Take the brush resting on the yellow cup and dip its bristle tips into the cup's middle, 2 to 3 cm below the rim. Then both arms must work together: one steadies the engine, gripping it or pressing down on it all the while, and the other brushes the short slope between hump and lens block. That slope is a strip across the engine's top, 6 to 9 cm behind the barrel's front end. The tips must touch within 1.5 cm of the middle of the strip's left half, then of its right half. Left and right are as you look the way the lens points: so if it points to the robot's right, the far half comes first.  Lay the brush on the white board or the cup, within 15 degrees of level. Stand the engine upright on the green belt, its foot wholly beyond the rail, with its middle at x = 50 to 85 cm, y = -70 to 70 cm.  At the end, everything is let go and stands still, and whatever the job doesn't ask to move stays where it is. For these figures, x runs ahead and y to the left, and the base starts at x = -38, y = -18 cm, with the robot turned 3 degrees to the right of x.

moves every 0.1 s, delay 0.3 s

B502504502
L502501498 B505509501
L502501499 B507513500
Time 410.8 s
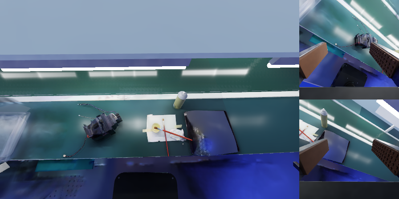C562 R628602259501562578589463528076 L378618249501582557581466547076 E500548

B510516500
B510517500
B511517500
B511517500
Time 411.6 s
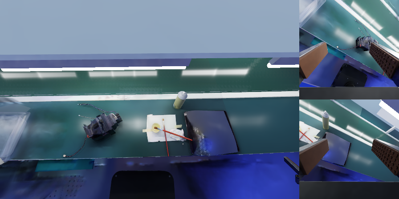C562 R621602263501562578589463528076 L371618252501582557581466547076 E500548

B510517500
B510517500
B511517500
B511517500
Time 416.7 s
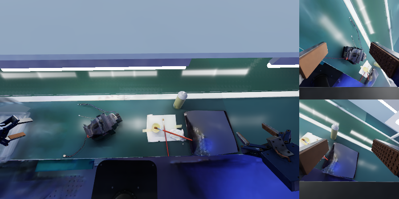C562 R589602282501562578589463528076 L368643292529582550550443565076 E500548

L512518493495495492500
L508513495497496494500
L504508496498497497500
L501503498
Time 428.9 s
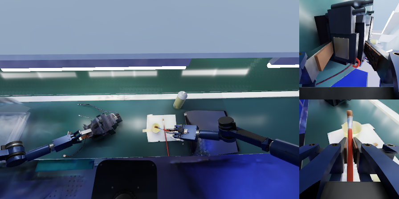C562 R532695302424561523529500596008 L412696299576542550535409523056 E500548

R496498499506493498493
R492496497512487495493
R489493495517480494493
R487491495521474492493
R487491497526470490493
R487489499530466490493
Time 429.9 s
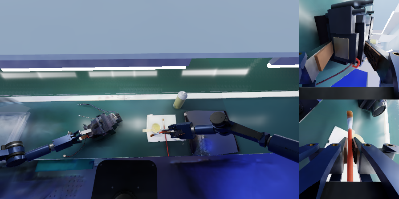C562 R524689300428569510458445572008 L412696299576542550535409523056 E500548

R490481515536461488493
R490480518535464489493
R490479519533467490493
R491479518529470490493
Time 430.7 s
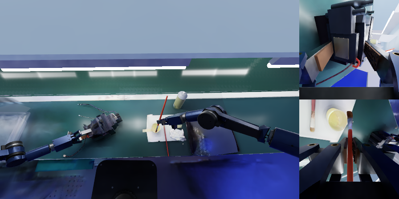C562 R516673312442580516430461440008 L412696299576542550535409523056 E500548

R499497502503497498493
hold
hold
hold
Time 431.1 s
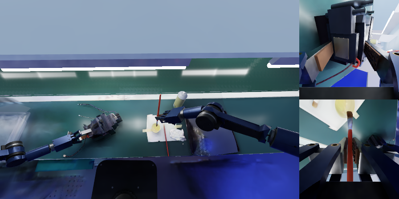C562 R515670315443580520439475425008 L412696299576542550535409523056 E500548

hold
R501517502
R502549503
R502556500
R500529496
R500507496
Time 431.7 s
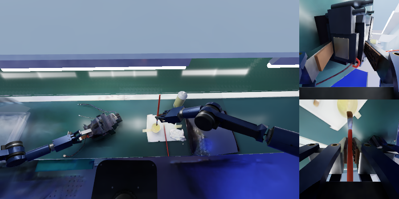C562 R515678317443580520439476425008 L412696299576542550535409523056 E500548

hold
hold
hold
R498488503
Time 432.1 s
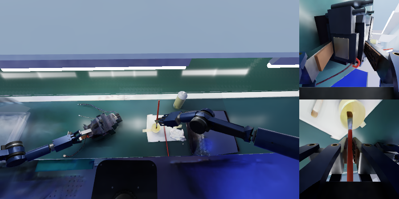C562 R515686316444580519439475425008 L412696299576542550535409523056 E500548

R492460506
R487430507
R486417504
R489424498
R493448498
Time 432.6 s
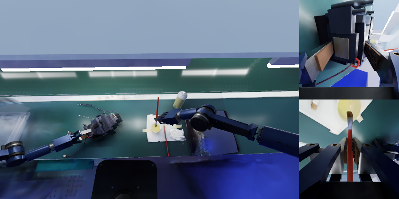C562 R512670317444581519439475425008 L412696299576542550535409523056 E500548

R497480500
R499496500
hold
hold
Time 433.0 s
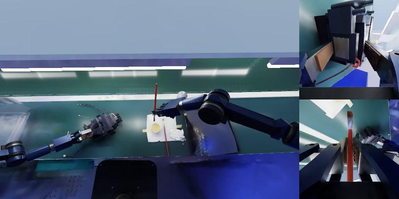C562 R509649316444580520439476424008 L412696299576542550535409523056 E500548

hold
R498501501
R490503503501499503493
R480506504502499505493
R472510505502499507493
R464512505503498509493
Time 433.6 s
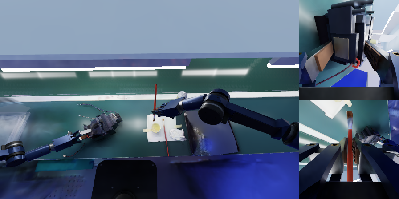C562 R507648317442579520440475424008 L412696299576542550535409523056 E500548

R459514505504498511493
R454516504505498512493
R451516503504499513493
R451516502505501515493
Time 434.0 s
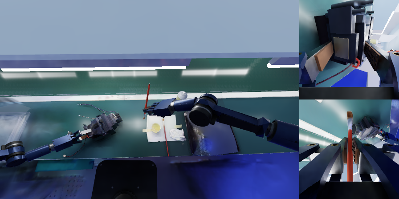C562 R492652320431569523445472421008 L412696299576542550535409523056 E500548

R453515500505503515493
R455516497505503515493
R460514497505505514493
R464513495504507514493
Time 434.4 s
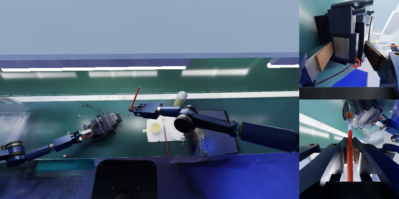C562 R471658323418550530451467420008 L412696299576542550535409523056 E500548

R470511495504508513493
R475511493504508512493
R482511492503509510493
R486508493503509509493
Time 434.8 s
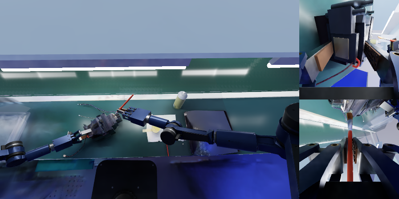C562 R456663323414528542450464421008 L412696299576542550535409523056 E500548

R490507493502508508493
R494506494501507505493
R497505495501505504493
R498503496500503502493
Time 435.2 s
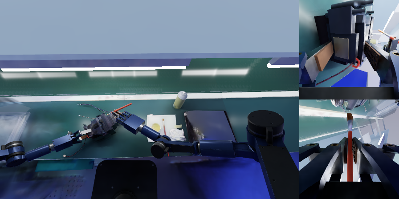C562 R450666321418514555445460427008 L412696299576542550535409523056 E500548

R499502498
hold
hold
hold
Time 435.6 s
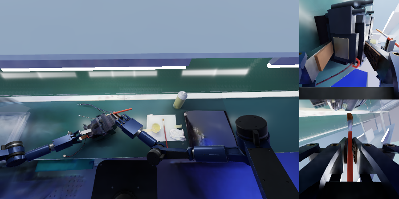C562 R450668320420511559442459430008 L412696299576542550535409523056 E500548

hold
R500506499500499501506
R500511499
R501514499
R500512498
R500508498
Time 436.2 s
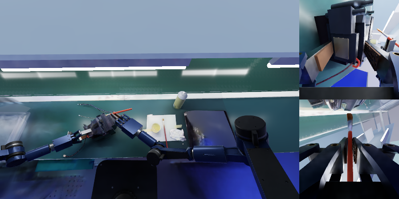C562 R449669320420510559443459429008 L412696299576542550535409523056 E500548

R500505500
R501505499
R502504496
R503504496
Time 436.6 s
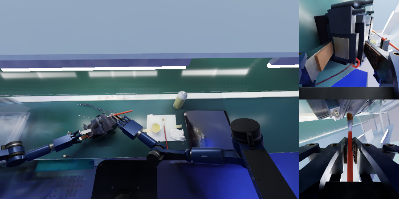C562 R449673319420510558443459429008 L412696299576542550535409523056 E500548

R503504496
R505503493
R507502489
R508502488
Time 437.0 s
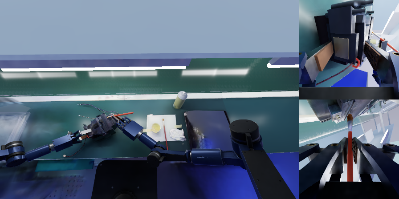C562 R450674318420510559443459429008 L412696299576542550535409523056 E500548

R508501489
R508501489
R508501489
R508501489
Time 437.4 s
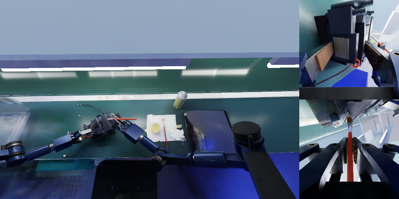C562 R453675313419510558443458429008 L412696299576542550535409523056 E500548

R508502489
R508502489
R507501490
R505501493
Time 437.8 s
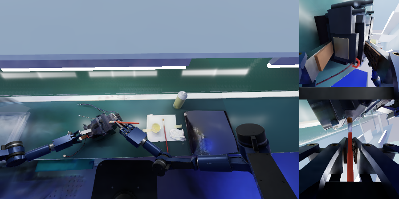C562 R456676308419510558443458429008 L412696299576542550535409523056 E500548

R503501497
hold
R500494500
R500488500
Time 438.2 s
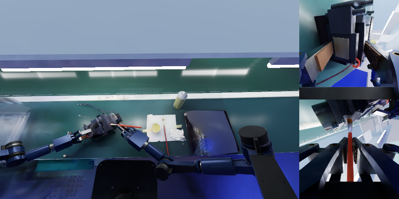C562 R458676305419510558443458429008 L412696299576542550535409523056 E500548

R501487501
R500486501
R500486500
R500486500
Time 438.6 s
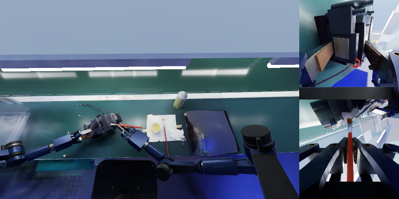C562 R459672305420510558443458429008 L412696299576542550535409523056 E500548

R501488501
R501494501
R500498500
hold
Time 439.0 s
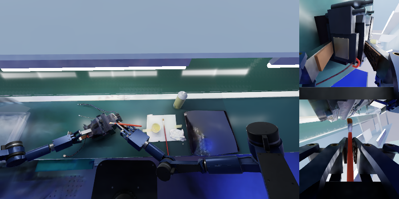C562 R459666305420510559443458429008 L412696299576542550535409523056 E500548

hold
hold
R503501503
R512501508495501499500
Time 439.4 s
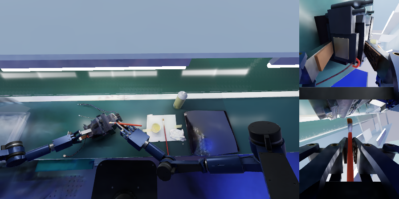C562 R459666305420510559443458429008 L412696299576542550535409523056 E500548

R524499514489502499500
R534495519485503500500
R542490520482505501500
R545483516480506502500
R545477510478507503500
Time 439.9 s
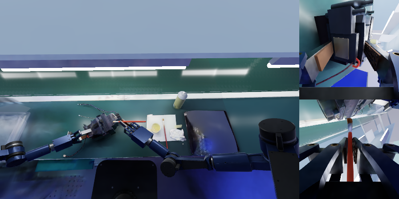C562 R468666309421520558441449437008 L412696299576542550535409523056 E500548

R541472504479508505500
R536470497479508506500
R529470492481507507500
R522472491485506507500
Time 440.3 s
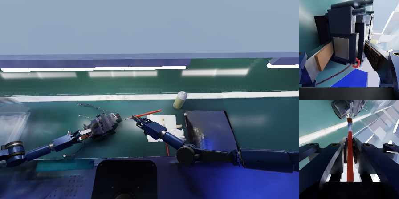C562 R486657312425535556440428465008 L412696299576542550535409523056 E500548

R514477491490505505500
R508486494494503503500
R503495498498501501500
hold
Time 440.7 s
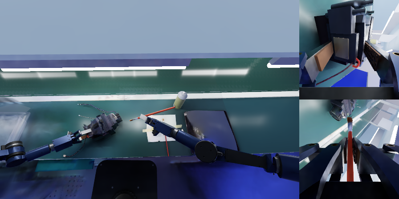C562 R494646308426541554446417489008 L412696299576542551535409523056 E500548

hold
hold
hold
R502505500497501501500
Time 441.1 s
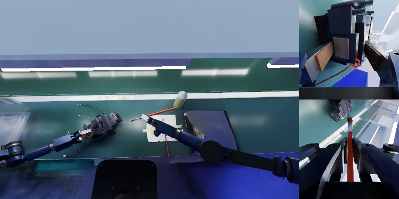C562 R495645307426541553446416491008 L412696299576542550535409523056 E500548

R508519501490503502500
R515536501483505502500
R522550498475508504500
R526557494468510507500
R529559491465512508500
R532558489462516510500
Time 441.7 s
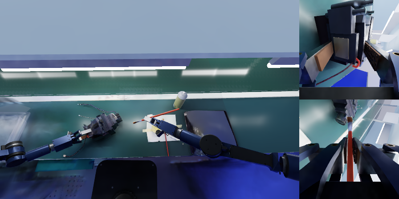C562 R501659307428551547451415517008 L412696299576542550535409523056 E500548

R532552488460518513500
R530543489461519515500
R527531491465519516500
R526522495468519516500
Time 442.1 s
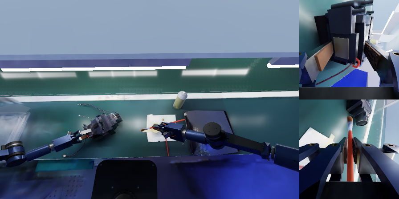C562 R514683302427561530474435571008 L412696299576542550535409523056 E500548

R527516502472519515500
R524510505477517514500
R520506505482514512500
R517503506487510508500
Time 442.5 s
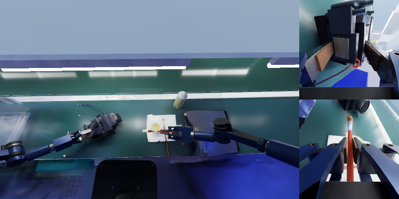C562 R525692300419555523511477597008 L412696299576542550535409523056 E500548

R509502503493505505500
R503501501498502502500
hold
hold
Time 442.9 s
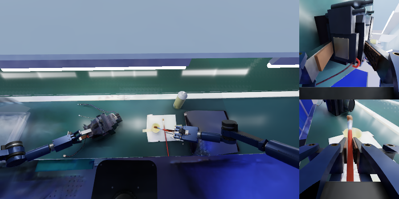C562 R532694302416548525528499596008 L412696299576542550535409523056 E500548

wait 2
R500507500
R500519500
R500521499
R499511498
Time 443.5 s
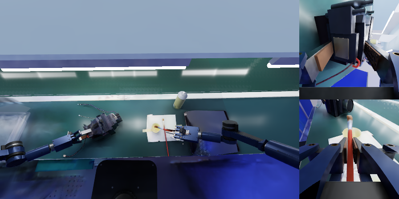C562 R532695302416548525529500596008 L412696299576542550535409523056 E500548

R499502499
hold
hold
hold
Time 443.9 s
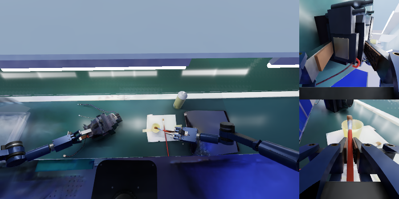C562 R532701302416548525529500596008 L412696299576542550535409523056 E500548

R500500500500500499517
R500500500500500499517
R499499500500500500513
hold
hold
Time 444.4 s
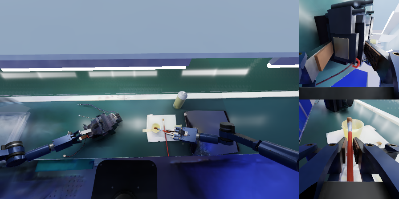C562 R532701302416548525529500596022 L412696299576542550535409523056 E500548

hold
hold
R502497500500500500514 L500494500
R503493499500500500514 L500488500
R504492499500500500509 L500486501
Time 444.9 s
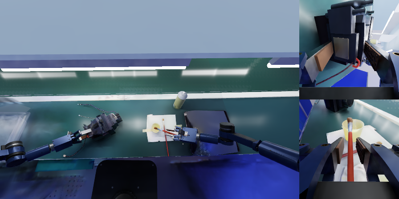C562 R532701302416548525529500596023 L412696299576542550535409523056 E500548

R504491499 L500486501
R504491499 L500486501
R504492500 L499486501
R504492500 L500485500
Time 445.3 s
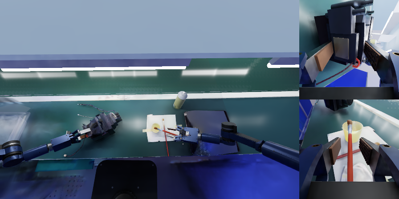C562 R533698301416548525529500596036 L412691299576542550535409524056 E500548

R504491499 L500486500
R503495499 L500491501
R502495500 L499490501
R503492499 L500487500
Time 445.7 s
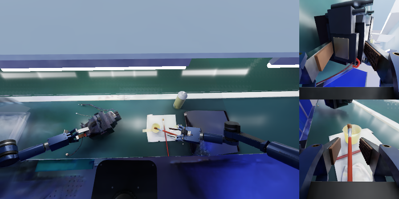C562 R535694301416549525529500596036 L412685299576542550535409523056 E500548

R504491499 L500486501
R504492500 L500486501
R504492500 L499486501
R504492499 L499486500
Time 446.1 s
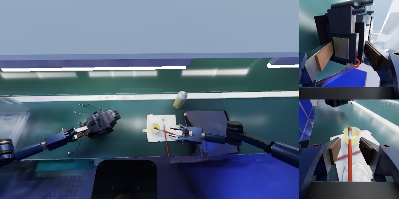C562 R536691300416549525529500596036 L412680299576542550535409523056 E500548

R504492499 L500486500
R504491499 L500486501
R502494500 L500490501
L500496500
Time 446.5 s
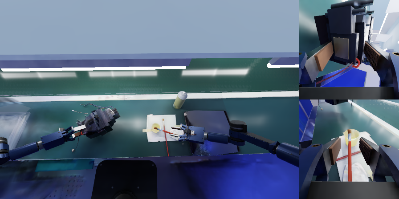C562 R538688300416549525529500596036 L412674299576542550535409523056 E500548

hold
hold
hold
L499500503
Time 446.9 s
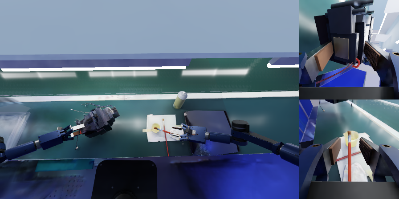C562 R538686300416548525529500596036 L412672299576542550535409523056 E500548

L497500510501498500490
L494500519501495501490
L491499528501494501490
L488498537502492500490
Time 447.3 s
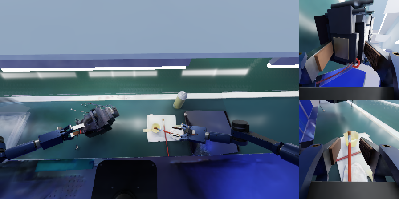C562 R538686300416548525529500596036 L411672301575542552535409523056 E500548

L486497543502491500490
L482497548501490501490
L479496552502488501490
L476494555502487501490
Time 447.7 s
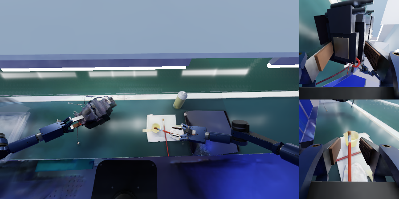C562 R538686300416548525529500596036 L405671316568541561533409525056 E500548

L474493557501487501490
L472492557501486500490
L469491556501486500490
L468491554501486500490
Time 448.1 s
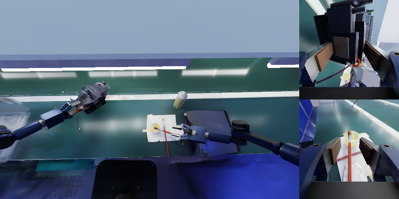C562 R538686300416548525529500596036 L395669340554541574529409529056 E500548

L469490551500486500490
L469490548499487499490
L471489544500488498490
L472489539500489499490
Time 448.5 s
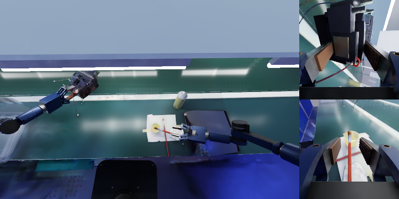C562 R538686300416548525529500596036 L381665364536541584523409534056 E500548

L474490534499490498490
L477491530498490498490
L480492525499491498490
L484493520499493497490
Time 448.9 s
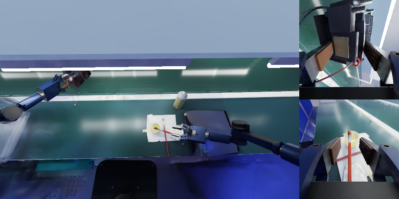C562 R538686300416548525529500596036 L368661381522541589514409539056 E500548

L488495516499495499490
L491496511499497499490
L495497506
L498498503
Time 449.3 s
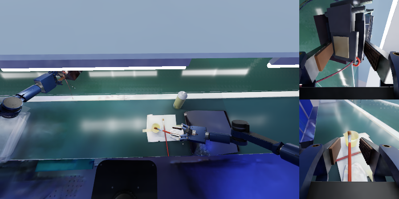C562 R538686300416548525529500596036 L361658390513542590507409542056 E500548

hold
hold
hold
hold
